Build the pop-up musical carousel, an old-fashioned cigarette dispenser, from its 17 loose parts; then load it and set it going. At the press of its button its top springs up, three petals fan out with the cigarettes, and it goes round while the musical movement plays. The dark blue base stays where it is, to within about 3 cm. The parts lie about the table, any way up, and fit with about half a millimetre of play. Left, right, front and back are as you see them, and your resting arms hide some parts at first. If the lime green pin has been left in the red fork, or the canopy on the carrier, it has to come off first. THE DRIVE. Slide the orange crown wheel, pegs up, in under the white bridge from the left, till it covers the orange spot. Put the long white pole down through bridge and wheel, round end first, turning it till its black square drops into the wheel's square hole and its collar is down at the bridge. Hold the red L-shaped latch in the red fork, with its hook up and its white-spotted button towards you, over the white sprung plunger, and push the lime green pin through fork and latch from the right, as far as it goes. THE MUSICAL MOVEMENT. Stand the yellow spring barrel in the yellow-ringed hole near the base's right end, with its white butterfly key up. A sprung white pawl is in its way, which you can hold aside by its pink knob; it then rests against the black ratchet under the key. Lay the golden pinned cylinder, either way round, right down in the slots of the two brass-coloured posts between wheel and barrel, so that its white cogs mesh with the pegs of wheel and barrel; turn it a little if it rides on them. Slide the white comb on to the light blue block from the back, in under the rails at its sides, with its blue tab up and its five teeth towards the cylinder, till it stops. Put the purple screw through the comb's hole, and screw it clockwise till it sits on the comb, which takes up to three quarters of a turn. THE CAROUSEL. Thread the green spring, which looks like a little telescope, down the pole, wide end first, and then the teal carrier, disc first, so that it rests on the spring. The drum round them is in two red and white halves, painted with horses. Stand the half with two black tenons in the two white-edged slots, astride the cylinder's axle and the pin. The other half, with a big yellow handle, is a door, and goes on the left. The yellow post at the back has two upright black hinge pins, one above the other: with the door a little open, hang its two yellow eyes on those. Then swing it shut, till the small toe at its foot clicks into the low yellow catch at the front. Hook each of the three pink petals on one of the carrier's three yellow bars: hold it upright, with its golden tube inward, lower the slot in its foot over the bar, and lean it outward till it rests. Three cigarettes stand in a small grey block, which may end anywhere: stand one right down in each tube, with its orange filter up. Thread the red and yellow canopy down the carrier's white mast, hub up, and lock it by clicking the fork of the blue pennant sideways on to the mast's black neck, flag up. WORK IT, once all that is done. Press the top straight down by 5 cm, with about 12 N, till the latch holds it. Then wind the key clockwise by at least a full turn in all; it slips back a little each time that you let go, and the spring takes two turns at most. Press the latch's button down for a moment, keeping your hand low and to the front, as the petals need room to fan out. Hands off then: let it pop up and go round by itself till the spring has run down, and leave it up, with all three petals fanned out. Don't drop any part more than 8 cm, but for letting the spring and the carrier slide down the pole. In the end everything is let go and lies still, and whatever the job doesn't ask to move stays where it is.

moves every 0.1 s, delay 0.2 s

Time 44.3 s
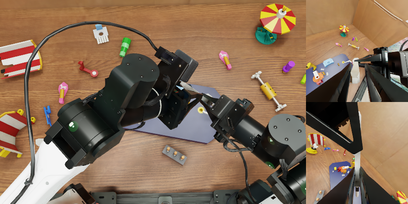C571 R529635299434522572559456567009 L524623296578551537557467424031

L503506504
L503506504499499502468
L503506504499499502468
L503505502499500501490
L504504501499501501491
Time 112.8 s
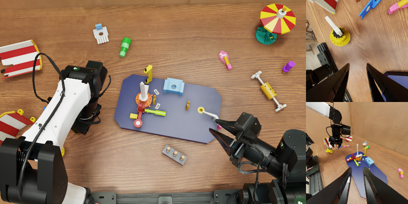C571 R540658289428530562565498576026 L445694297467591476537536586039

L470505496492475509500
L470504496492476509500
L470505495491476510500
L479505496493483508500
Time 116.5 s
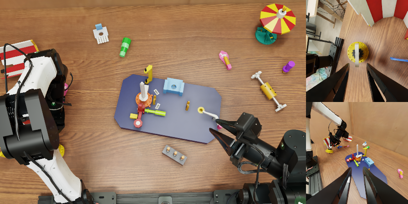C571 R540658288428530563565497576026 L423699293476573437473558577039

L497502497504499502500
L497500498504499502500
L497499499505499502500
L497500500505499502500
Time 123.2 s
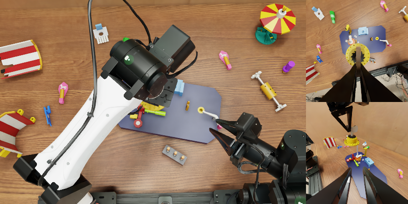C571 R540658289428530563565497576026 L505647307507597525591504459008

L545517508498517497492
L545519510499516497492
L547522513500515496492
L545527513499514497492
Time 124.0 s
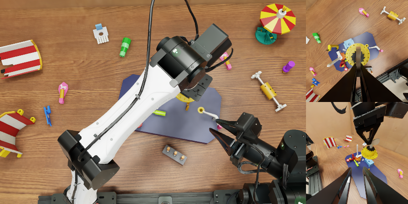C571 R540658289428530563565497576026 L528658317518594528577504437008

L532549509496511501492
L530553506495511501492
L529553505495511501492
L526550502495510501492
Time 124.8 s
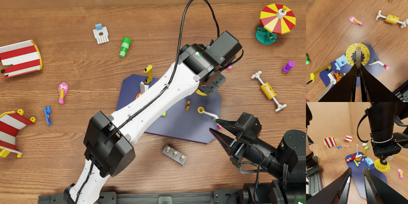C571 R540658289428530563565497576026 L542678327523593530568506427008

L508532490495504501492
L507530489495503501492
L506527488495503500492
L507524489495503500492
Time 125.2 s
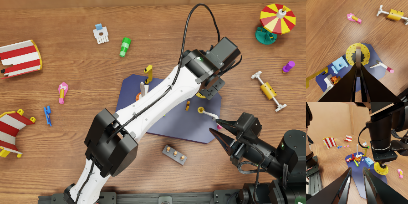C571 R540658289428530563565497576026 L542684327523593529567507426008

L506521489495503500492
L507518490496503499492
L507520489496503499492
L506517489496503499492
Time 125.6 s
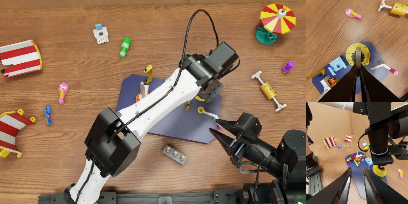C571 R540658289428530563565497576026 L542688327522593528567507426008

L507512490496503499492
L507508491497503499492
L508507491497503498492
L508507491497503498492
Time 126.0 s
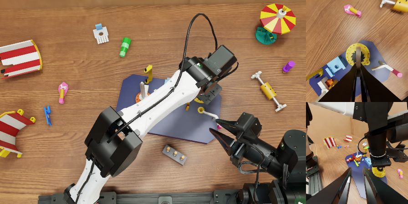C571 R540658289428530563565497576026 L542690326521594528567507426008

L507507491496503498492
L506506491497502499492
L504505494
L502504497
L501503499
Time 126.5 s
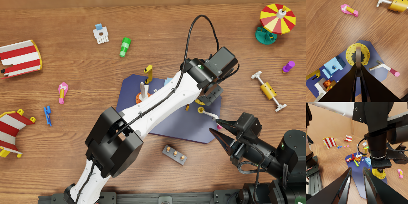C571 R540658289428530563565497576026 L544691324523594525565504424008

L500502501
L500502501
L499502501
L499502501
L499502501
L499502501
L499502501
L499502501
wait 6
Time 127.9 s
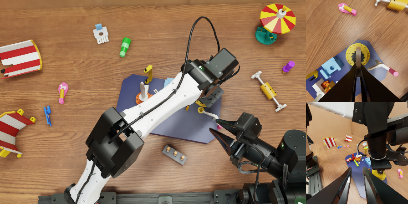C571 R540658289428530563565497576026 L544692324524594525565504424008

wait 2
L499500500499500499492
L498501501499499497492
L499502495
L498501488
L496499483
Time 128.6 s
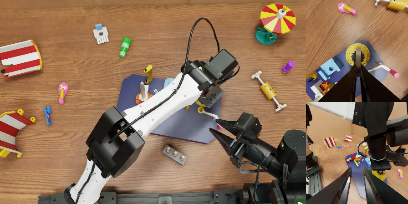C571 R540658289428530563565497576026 L544693324525594525565503424008

L494499480
L494499476
L494499475498502501492
L496499478498502501492
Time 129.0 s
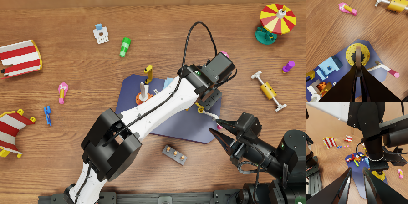C571 R540658289428530563565497576026 L543693321526593526566502425008

L496498480
L496498481
L496498481
L496498481
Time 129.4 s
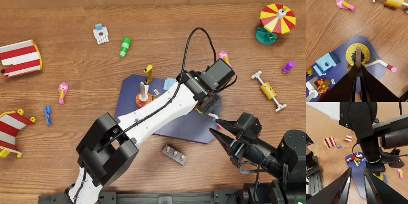C571 R540658289428530563565497576026 L542693318526593526566502425008

L497500484
L498501486
L498501488
L498501488
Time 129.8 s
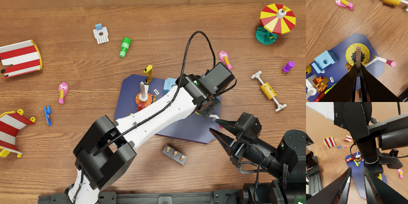C571 R540658289428530563565497576026 L542693316526593526566503425008

L498501488
L498501488498501501492
L499501489
L499500493
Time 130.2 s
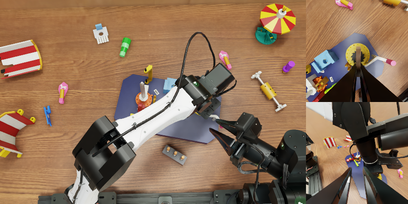C571 R540658289428530563565497576026 L542693315526593526566503425008

L500500496
L500500497
L500500497
L500500497
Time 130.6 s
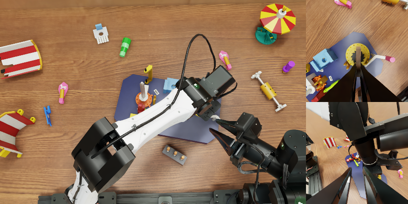C571 R540658289428530563565497576026 L542693314526593526566503425008

L500500498
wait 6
L499499498
L498498497
L499499498
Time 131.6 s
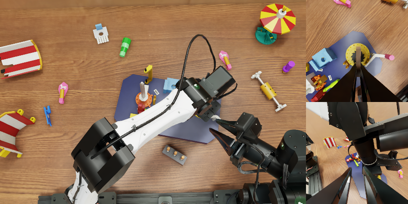C571 R540658289428530563565497576026 L542693313526593525566502425008

hold
L500499501
L500500501
hold
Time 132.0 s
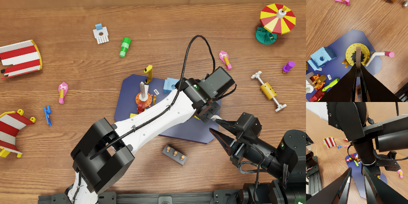C571 R540658289428530563565497576026 L541694313526593524566501424008

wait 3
L500500501
L500501500
L500502500
L500503499
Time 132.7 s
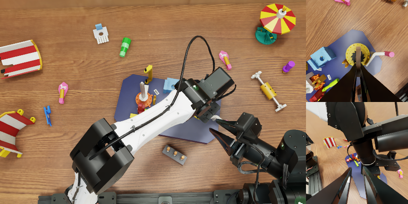C571 R540658289428530563565497576026 L541694313526593525566501425008

L500504499500501501492
L499505499
L499508499
L499510499499501501492
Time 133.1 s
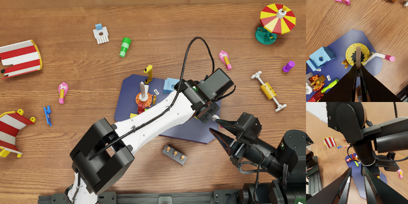C571 R540658289428530563565497576026 L541695313526593525566502425008

L499509500
L499510500
L499513500
L499513500
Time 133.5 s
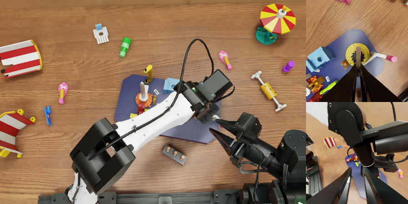C571 R540658289428530563565497576026 L541696313527593525566501425008

L499511500
L499510500
L499509500
L499509500
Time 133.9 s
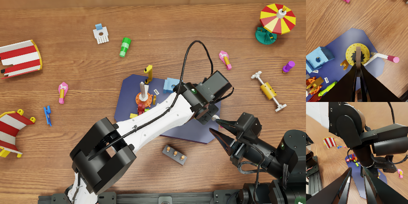C571 R540658289428530563565497576026 L541698313527593525566501425008

L499508501
L499508501
L499508500
L499508500
L499506500
L499505500
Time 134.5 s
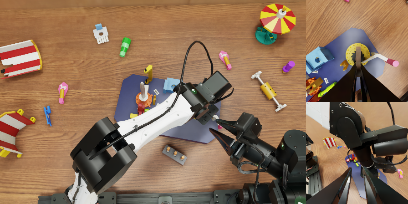C571 R540658289428530563565497576026 L541698313527593525565502424008

L499504500
L499504500498500501514
L499505500498500501514
L500504502499499501511
L502495508503499499500
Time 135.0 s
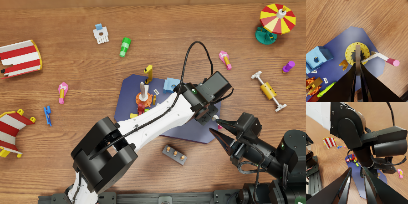C571 R540657289428530563565497576026 L540701310524595520565500424020

L502490509505498498500
L502490509505498498500
R509507506498504497500 L499483505504499498500
R519513512496507494500 L496476501503499499500
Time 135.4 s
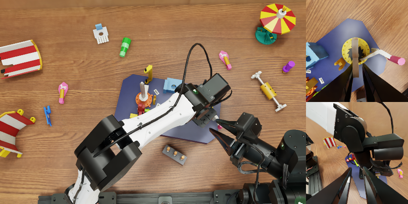C571 R540657289428530563565497576026 L541702310525595520564499423020

R527519518494509491500 L495469499503499499500
R529518520495508490500 L496462500504499498500
R526514518497506490500 L499459502506499496500
R526513517497505490500 L499459504506498495500
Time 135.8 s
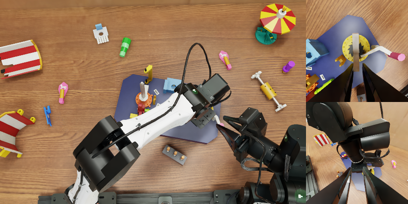C571 R549664294439541568575499567026 L538700308522596517564499424020

R528514517496505489500 L496462503505498495500
R530516519496506488500 L494464502504498494500
R532517520495506487514 L485463498504496491500
R534518521494506487514 L476464492503495489500
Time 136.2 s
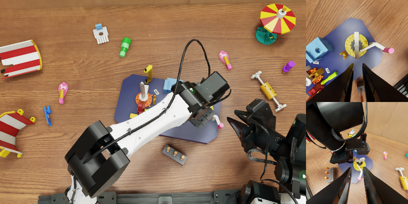C571 R558670300449551569580498560026 L537693307524595519564499424020

R535517522494506487507 L468467489501493488500
R535517522493506487511 L466470487501492487500
R536517521492506487511 L466473485501493487500
R537517522492506487505 L466474484501493486500
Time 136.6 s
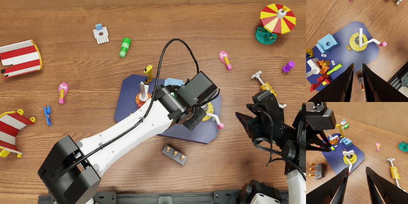C571 R568678306460563566584496554044 L528684304532592524568495427020

R537518522491506487510 L466474484503493486500
R537519521490505487510 L466475484504493486500
R538520521490505487506 L466476484505493487500
R528512515494503490500 L478483490503495490500
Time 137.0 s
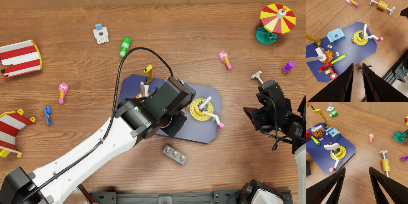C571 R579685312471575560587493550058 L516677299542586529571489431020

R528513515493503491507 L477484490504495491500
R530514518491503491506 L473485487505495491500
R536519521488503491500 L465482484507494490500
R526514513492502493500 L477483490506496492500
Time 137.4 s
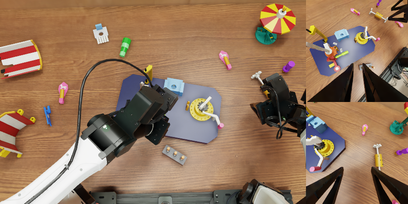C571 R588690318480582553588491547065 L507672295548580536574486434020

R526514512491502493500 L477486489506496494500
R528516515490501493500 L472490487507495495500
R534521520487502492500 L464487484510494494500
R525517511490501494500 L474488489508495496500
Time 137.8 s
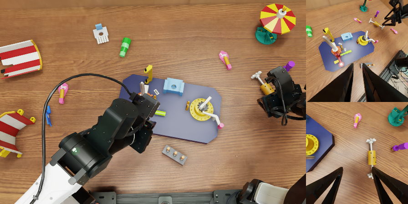C571 R597695323487588545588490546065 L498666291553572546576485436020

R518521511493500495500 L474489490508496498500
R513527513494499496500 L470491489509495499500
R512534517493499496500 L465489487512494499500
R507525510495499497500 L464483485515494499500
